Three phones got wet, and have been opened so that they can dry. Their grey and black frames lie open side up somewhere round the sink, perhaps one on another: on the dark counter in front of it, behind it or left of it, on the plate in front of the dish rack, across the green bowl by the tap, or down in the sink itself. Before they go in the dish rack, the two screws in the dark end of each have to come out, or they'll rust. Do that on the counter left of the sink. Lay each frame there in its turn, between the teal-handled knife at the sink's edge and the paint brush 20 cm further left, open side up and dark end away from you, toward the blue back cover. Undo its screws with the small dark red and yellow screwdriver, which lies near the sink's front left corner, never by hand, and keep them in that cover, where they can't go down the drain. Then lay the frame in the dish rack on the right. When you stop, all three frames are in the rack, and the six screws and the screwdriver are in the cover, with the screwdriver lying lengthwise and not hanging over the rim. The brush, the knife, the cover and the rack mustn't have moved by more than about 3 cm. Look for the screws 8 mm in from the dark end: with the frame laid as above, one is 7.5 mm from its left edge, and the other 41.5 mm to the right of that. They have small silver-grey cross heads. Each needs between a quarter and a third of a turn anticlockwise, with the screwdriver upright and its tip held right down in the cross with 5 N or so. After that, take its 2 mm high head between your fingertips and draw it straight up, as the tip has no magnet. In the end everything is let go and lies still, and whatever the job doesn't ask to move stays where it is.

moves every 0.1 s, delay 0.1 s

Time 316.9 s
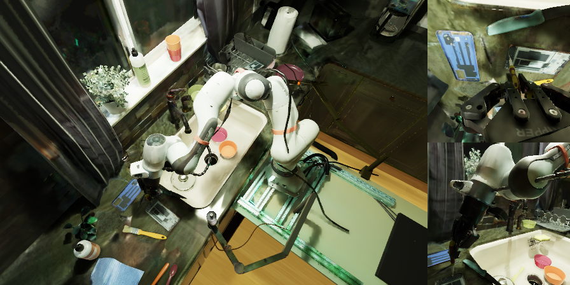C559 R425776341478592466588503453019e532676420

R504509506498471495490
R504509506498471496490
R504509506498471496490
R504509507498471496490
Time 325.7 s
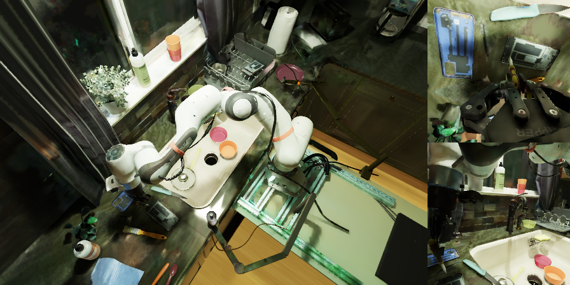C559 R418772333503598481588489453019e519684402

R493498504510529504490
R493498505509529504490
R493498505509529505490
R494498506509529506490
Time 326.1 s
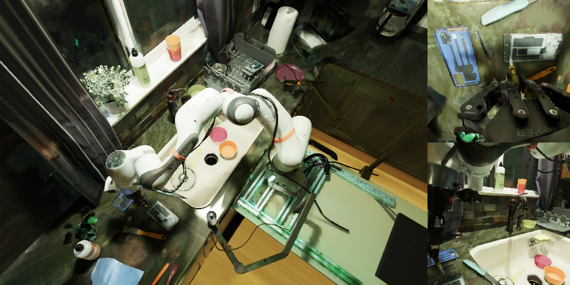C559 R416772332499599488572493431019e520682397

R494498506508529507490
R495498507508529507490
R496498508508529508490
R497498509508529508490
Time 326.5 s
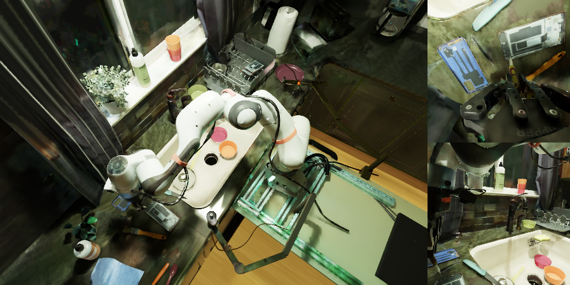C559 R415772331494600493551497414019e521679393

R498498509508529508490
R498498510508529509490
R499498510508528510490
R499498510508528510490
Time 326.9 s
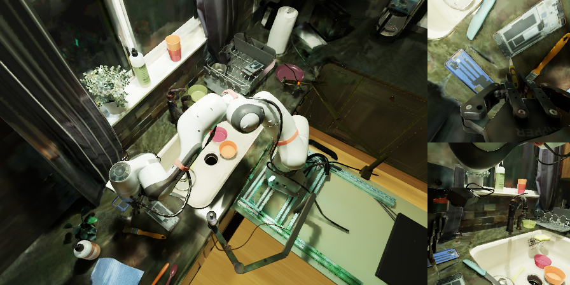C559 R414772331489599500525503403019e522677388

R501498510507528510490
R501498510506528511490
R502499510506528512490
R503499510505527512490
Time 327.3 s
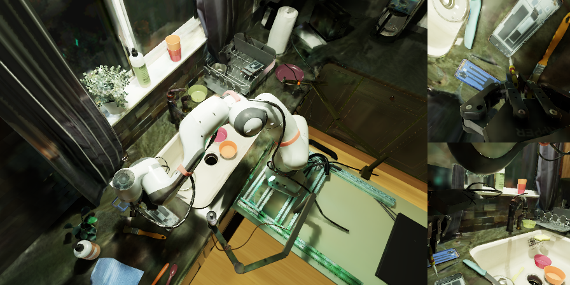C559 R414772331484598508498507400019e524675384

R504499510505527512490
R505499510504527513490
R506500510504527513490
R507500509503526514490
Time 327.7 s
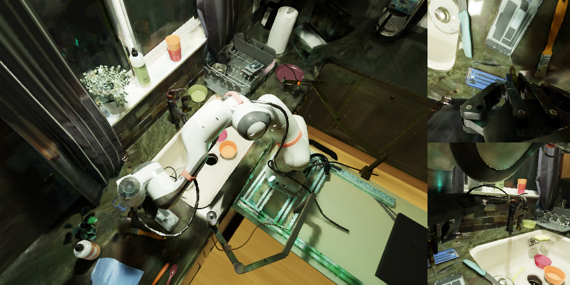C559 R414773331479597515470508405019e526673381

R508500509503526514490
R508500508502526514490
R508500508502522513490
R507500507502518512490
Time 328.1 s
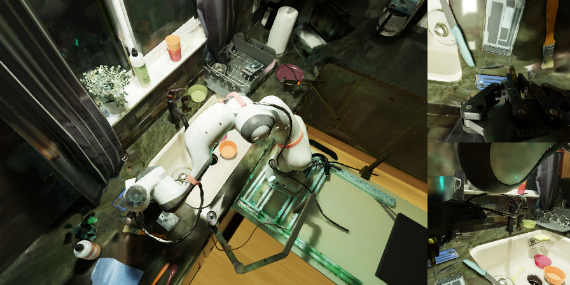C559 R416774331475594522446505416019e528671377

R506499508502513510490
R505499507502510508490
R504498507501506507490
R503498507501503506490
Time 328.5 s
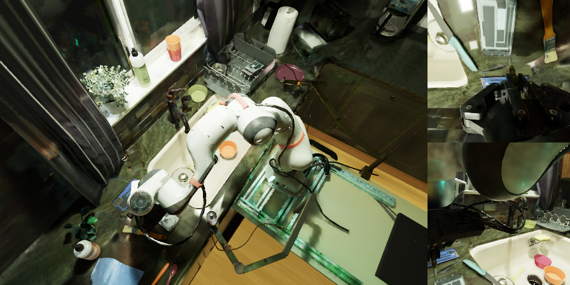C559 R417774332472593525437502423019e529670376

R503498507502501505490
R503498507502500504490
R503498506502500504490
R503499504502500503490
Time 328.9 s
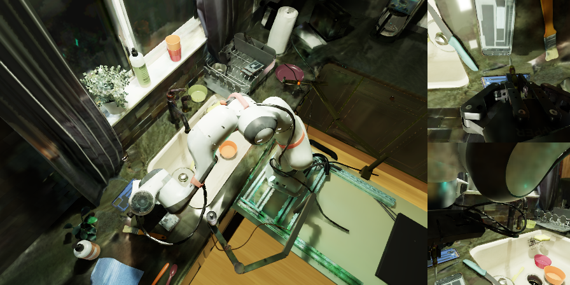C559 R417774333470592526436501423019e530669376

R503499502
R502499501
hold
hold
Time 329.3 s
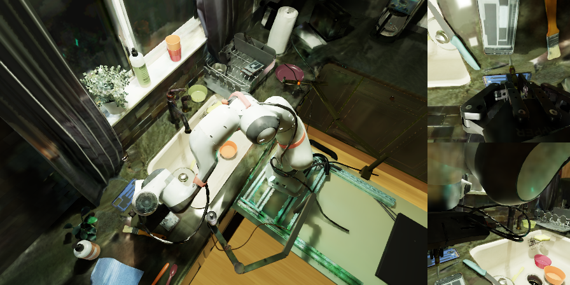C559 R418773333469591527436501423019e531668375

hold
R498501499
R499501499
R499501499
R499501499
R499501499
R499501499
R499501497
R500501495
R500503495
R500505495
R499507497
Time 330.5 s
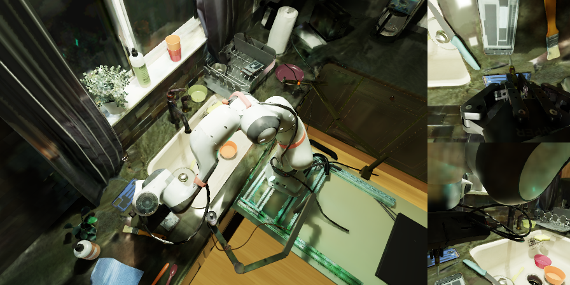C559 R418773333469591527436501423019e531668375

R499508498
R499508499
R498506499
R498505499
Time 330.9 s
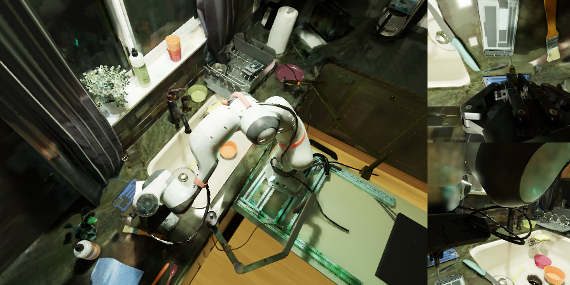C559 R418774333469591527436501423019e531668375

R498504499
R498503499
R498503499
R498502499
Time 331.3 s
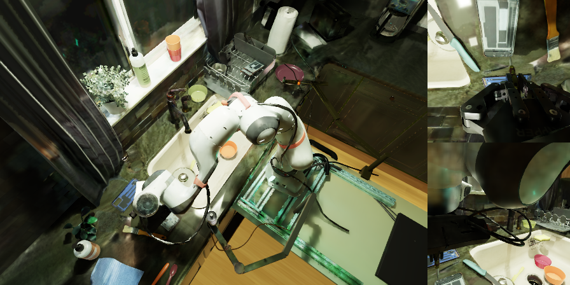C559 R418775333469591527436501423019e531668375

R498501499
R498500499
R498499499
R498499499
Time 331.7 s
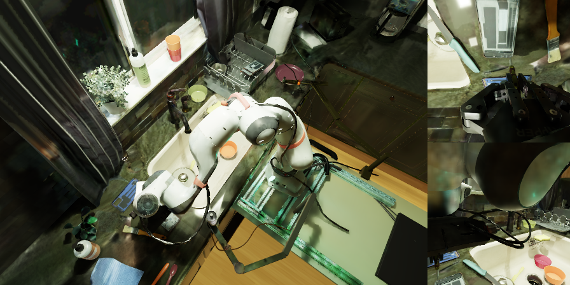C559 R418776332469591527436501423019e531669375

R498499499
hold
hold
hold
hold
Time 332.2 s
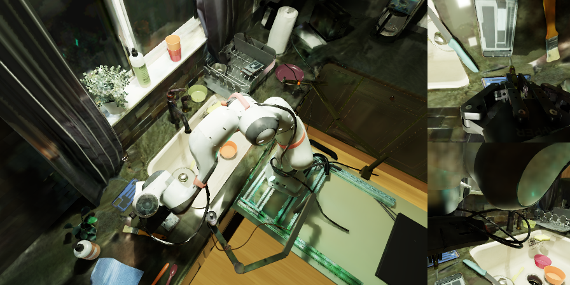C559 R418775332469591527436501423019e530669375

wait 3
R501500501
R501501502
R501502502
R501503501
R501504501
R501504500
R502505501
R502506501
R502506501
R502506501
R502506500
R502506500
R502504500
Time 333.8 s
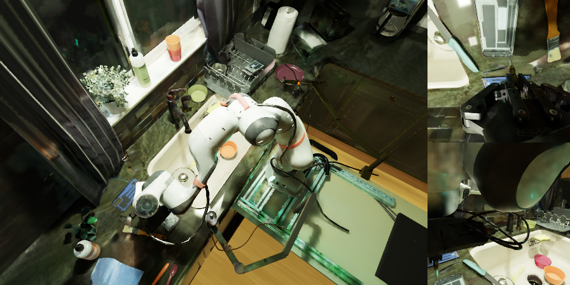C559 R417776333469591527436501423019e530669375

R502503500
R502503500
R502503500
R502503500
R502503500
R502503500
R502503500
R502503500
R502503500
R502500500
R502498500
R501496500
R501495500
R501493500
R501490500
R501490500
R501490500
R501490500
R501490500
R501490500
R501491500
R501491500
R501492501
R501495501
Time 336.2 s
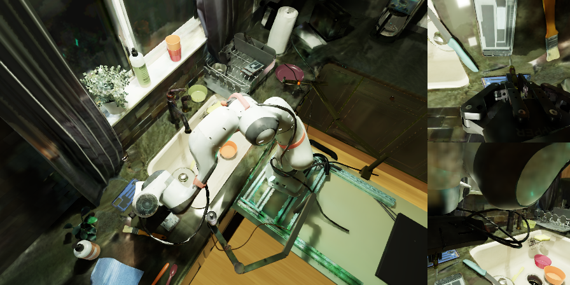C559 R417774332468591527436500423019e531669375

R501498502
R502501502
R502502502
R501502501
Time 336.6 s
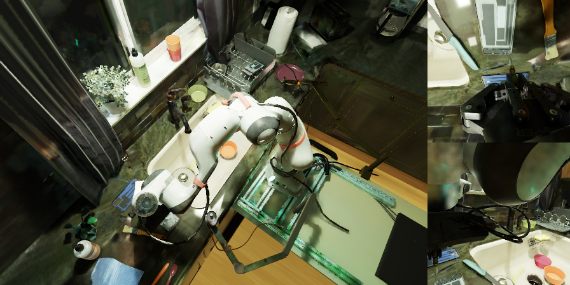C559 R417773332469591527436501423019e531668375

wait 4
R501501499
R501501498
R501503498
R500504498
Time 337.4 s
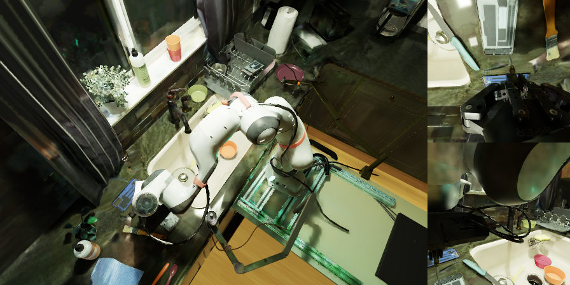C559 R418774332469591527436501423019e531668375

R500505499
R499506499
R498505499
R498504499
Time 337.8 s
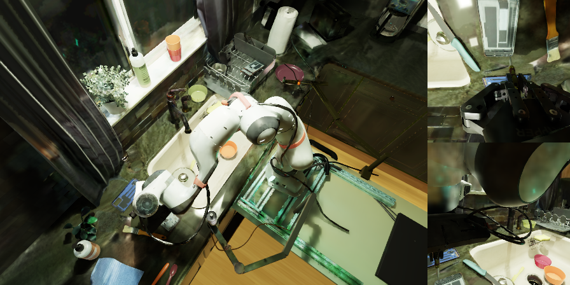C559 R418775332470591527436502423019e531668375

R497503499
R497502499
R497502499
R497502499
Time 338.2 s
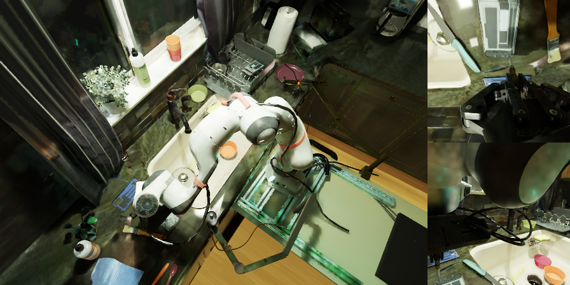C559 R419775332470591527436502423019e531668375

R497501499
R496500499
R496500499
R496499499
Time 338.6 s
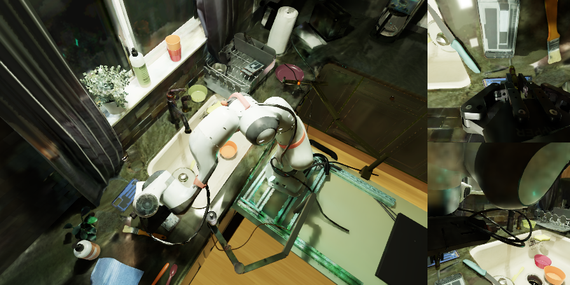C559 R419776332470591527436502423019e531669375

R497499499
R497499500
R498500500
R498500500
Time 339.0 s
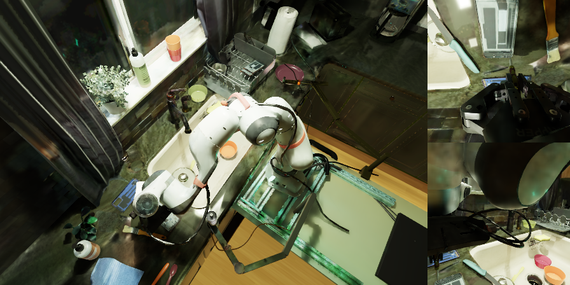C559 R418775332469591527436501423019e531669375

hold
hold
hold
hold
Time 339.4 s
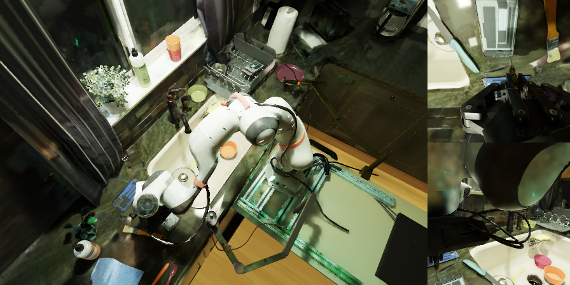C559 R418776332469591527436501423019e531669375

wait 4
R500501500
R500502500
R500503500
R500503500
R501503500
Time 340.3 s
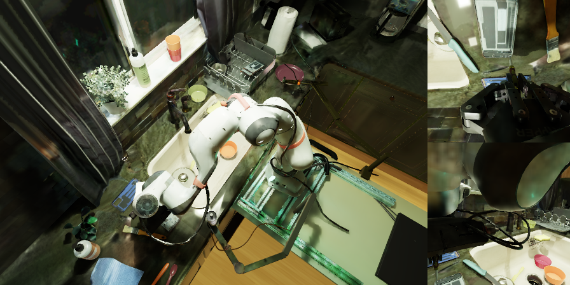C559 R418776332469591527436501423019e530669375

R501503500
R501503500
R501503500
R501503500
R501503500
R501503500
R501503500
R501503500
R501503500
R501503500
R501503500
R502503500
R502503500
R502503500
R502503500
R504505500
R507506501500499498490
R509508501500497497490
R512509501500494497490
R512509501500490497490
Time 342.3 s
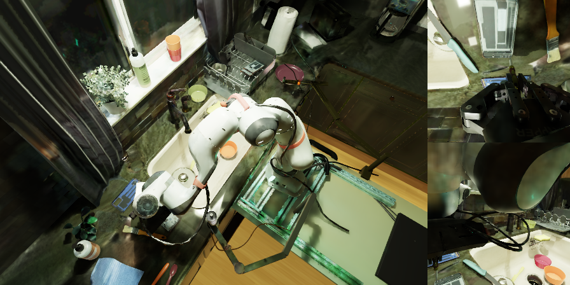C559 R417776332468591527437501423019e530669375

R512509502500486497490
R512509503500481496490
R513509504500478496490
R514509504500476496490
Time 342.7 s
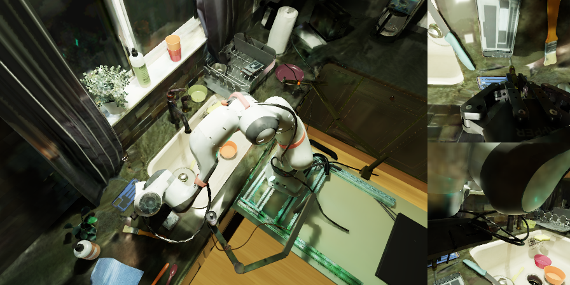C559 R417776331464591522449501414019e531668376

R515509504500474496490
R516509504500473496490
R516509504500473496490
R516509504500473496490
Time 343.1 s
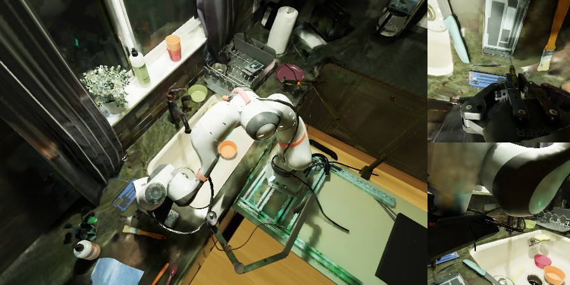C559 R416776331460591512471500404019e532666380

R517509504501473496490
R517509504501473496490
R517509504501473496490
R516509504501473496490
